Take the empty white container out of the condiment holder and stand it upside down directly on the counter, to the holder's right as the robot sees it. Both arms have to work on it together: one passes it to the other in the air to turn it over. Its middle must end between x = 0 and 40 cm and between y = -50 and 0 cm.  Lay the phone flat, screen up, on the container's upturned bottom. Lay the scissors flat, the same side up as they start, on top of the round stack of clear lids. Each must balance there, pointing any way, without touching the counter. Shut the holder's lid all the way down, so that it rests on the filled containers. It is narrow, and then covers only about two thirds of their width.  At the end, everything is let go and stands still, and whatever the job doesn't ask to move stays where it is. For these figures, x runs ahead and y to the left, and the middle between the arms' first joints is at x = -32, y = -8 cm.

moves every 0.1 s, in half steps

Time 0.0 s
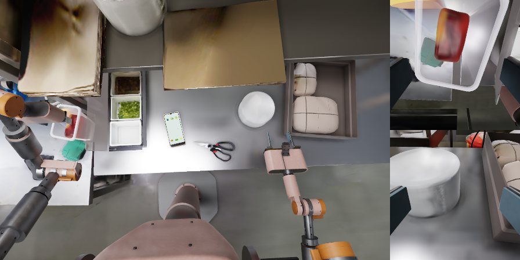C581 R587730283497539592600498504078e606700133 L376698286499600498600501505078e376692243

L507502502501500502500e502502499
L515506507503498508500e502506496
L537516513509498513500e508512491
L562524517515498517500e517520485
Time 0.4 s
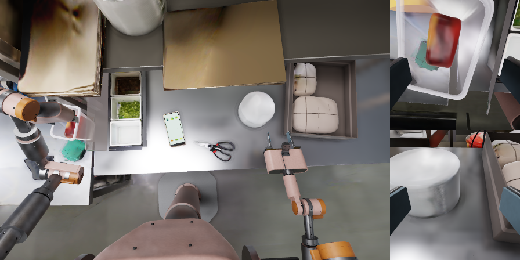C581 R587730283497539592600498504078e606700133 L383701288494600502600506508078e378694242

L587530513519500516500e521524482
L608534508521502512500e523526478
L625538498523504508500e527528475
L634536483524508502500e530528473
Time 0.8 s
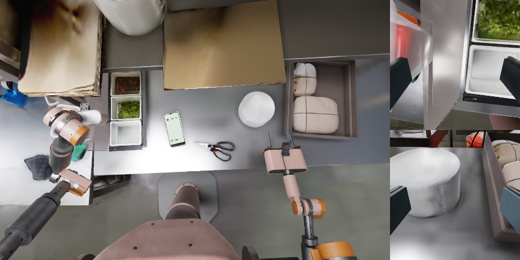C581 R587730283497539592600498504078e606700133 L408709289488598518599511510078e384700237

L638532471522510496500e530528473
L629528463518510491500e527524473
L611522458515510489500e522520476
L584512463511508492500e516514481
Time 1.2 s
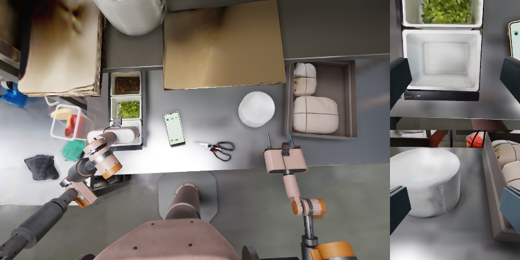C581 R587730283497539592600498504078e606700133 L434715281496595530600502506078e390704232

L547506476506506495500e509508488
L513502491e499504496
L496498501
L491496504
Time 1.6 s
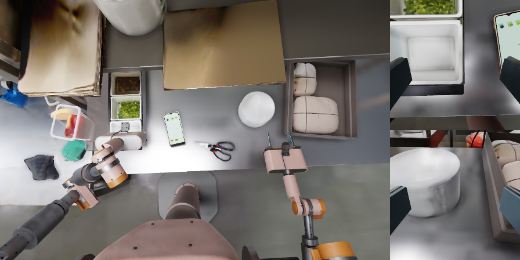C581 R587730283497539592600498504078e606700133 L439715279499595532600500503078e392705230

L491496504
L492498503
L494498502
L496498501
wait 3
R481510501492488493500
R462522503483476487500
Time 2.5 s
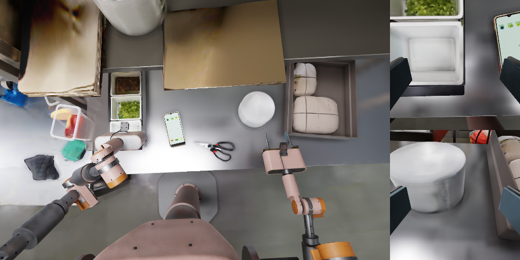C581 R584732283494544590599495509078e609700135 L439715279499595532600500504078e391705230

R446524505483474487500
R436524505485474486500
R451518504488482491500
R450514502490484493500
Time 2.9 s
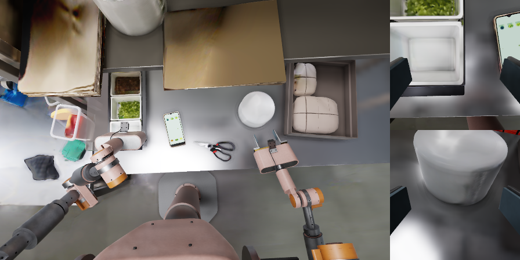C581 R573737283484554583596489526078e616704145 L439715279499595532600500504078e391705230

R437516499488482491500
R437514499488482491500e482528540
R436512497488482491500
R430510496487482492500
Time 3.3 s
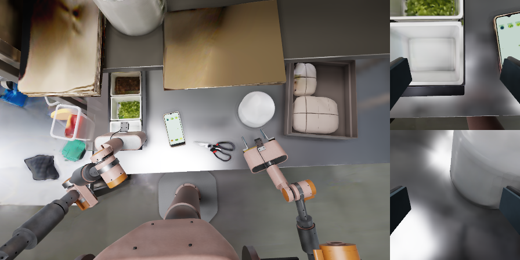C581 R560740282477563574590485540078e613710154 L439715279499595532600500504078e391705230

R430506496490482493500
R432500495490482493500
R428498490486480491500
R432494492488482491500
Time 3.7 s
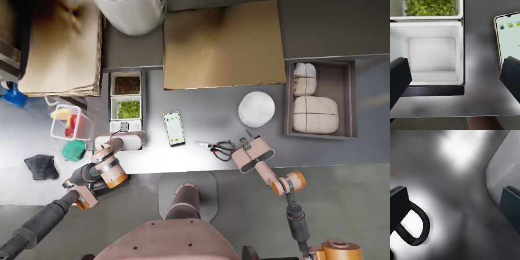C581 R546741280472571564583484554078e607715166 L439715279499595532600500504078e391705230

R436488490488480491500
R432486485487478489500
R445486489490484493500e453518554
R445482486488480491500e449516565
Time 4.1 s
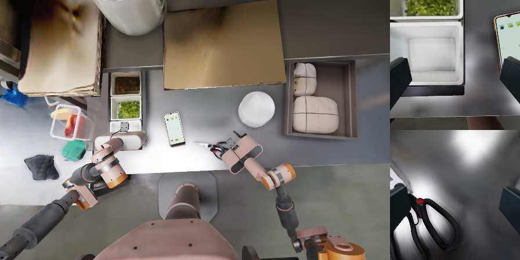C581 R534739277469579553573484566078e599720179 L439715279499595532600500504078e391705230

R443478483485476489500
R458482491490484493500
R468484494490484493500
R469486488487480489500
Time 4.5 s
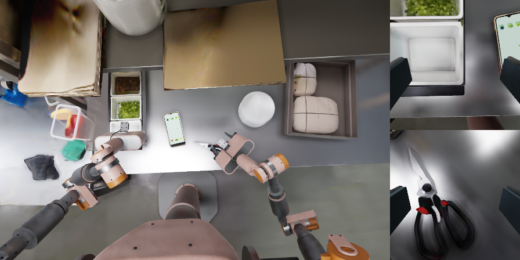C581 R526736273469586541562486578078e591721193 L439715279499595532600500504078e391705230

R472486493490484493500
R478488494490484493500
R482488493488480491500
R484488495488482491500
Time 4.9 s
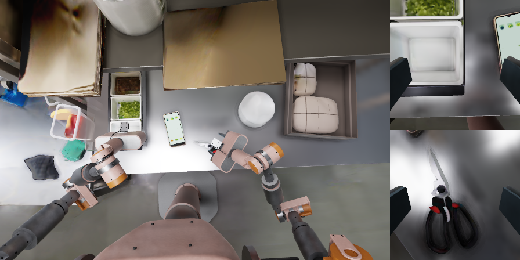C581 R521734271470591529550489586078e585720206 L439715279499595532600500504078e391705230

R484488495487480489500
R483488490483474487500
R485488493481474487500
R489490495482474486500
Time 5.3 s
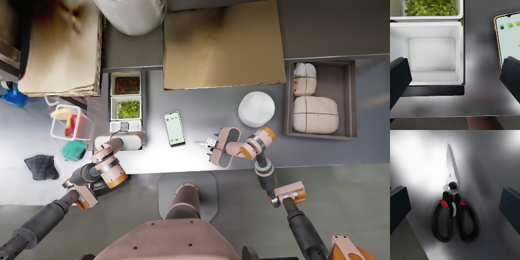C581 R519732269475596512532497595078e580717219 L439715279499595532600500504078e391705230

R494494499490484493500
R497498502
R498498501
hold
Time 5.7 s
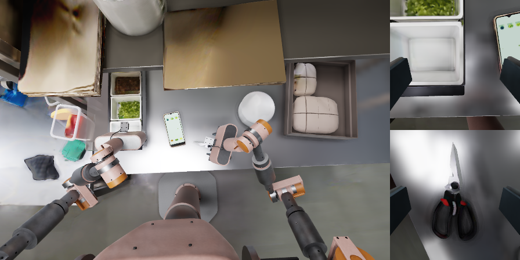C581 R518731269476597508528499596078e578715223 L439715279499595532600500504078e391705230

hold
R503530498500500500474
R504560495500498500474
R504558492499498498491
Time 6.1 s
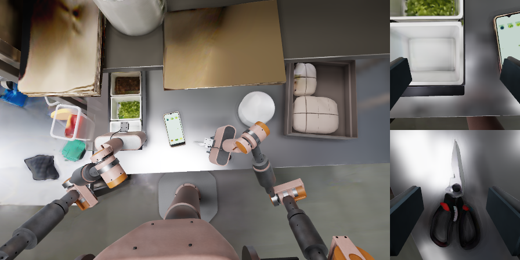C581 R518738269475597508527499596054e580717219 L439715279499595532600500504078e391705230

R505558494
R504566495500498500500
R504550495
R504542495
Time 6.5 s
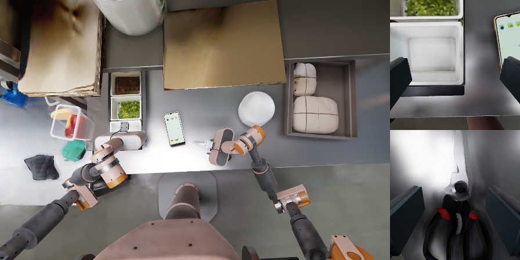C581 R518749268475597508526499597053e584719212 L439715279499595532600500504078e391705230

R502544499
R502536499
R500524497
R502514499500500500493
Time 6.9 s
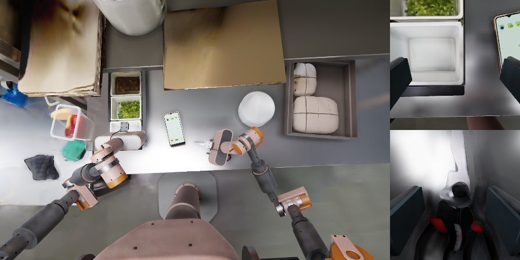C581 R518755268475597508526499597051e586719210 L439715279499595532600500504078e391705230

R502510499500500500493
R500506500499500498460
R500502500499500498460
R500500500500500500469
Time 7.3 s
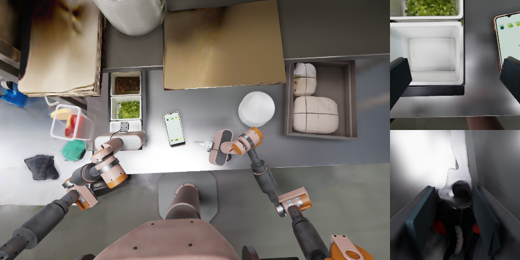C581 R518756268476597507526499597031e586719209 L439715279499595532600500504078e391705230

R500500500500500500469
R500500500500500500469
R500486500
R500472500
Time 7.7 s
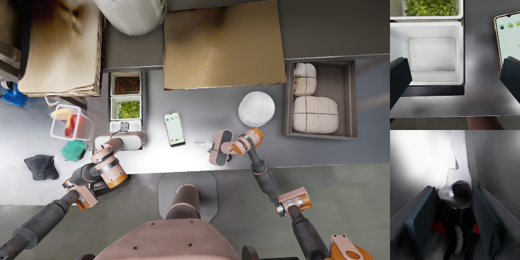C581 R519755267476597507526500597031e585719210 L439715279499595532600500504078e391705230

R499444498
R498418501
R498400504
R498394504
